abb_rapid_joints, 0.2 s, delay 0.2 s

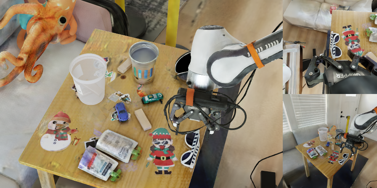R joints -8 -11 15 -140 42 128 76, 463 156 22, 4 50 -87, 100 -9 -1, 88. Camera 488 948 1195, 10 -62 -78, -99 -16 0
MoveAbsJ [-7.7,-10.6,14.5,-139.8,41.8,127.6,76.5], vmax, fine, tool0;
g_MoveTo 88.0;

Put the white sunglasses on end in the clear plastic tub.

MoveAbsJ [-7.5,-9.6,14.7,-140.3,42.6,128.8,74.0], vmax, fine, tool0;
